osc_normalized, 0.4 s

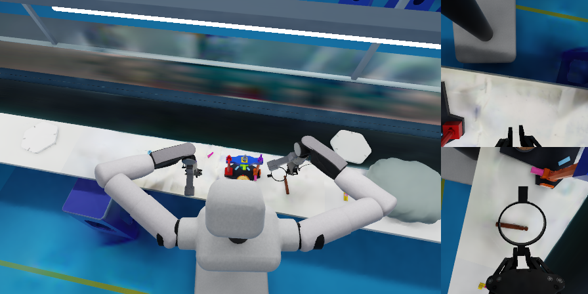R 357 -284 161, 0 0 -100, 98 21 0, 13. L 335 209 125, 1 1 -100, -3 100 1, 12. Camera -113 34 1297, 47 3 -88, 2 -100 -2

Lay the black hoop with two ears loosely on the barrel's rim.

[-0.337, 0.543, 0.002, -0.003, 0.000, -0.181, 1.00, 0.046, 0.667, -0.107, 0.001, 0.003, 0.032, 0.69]
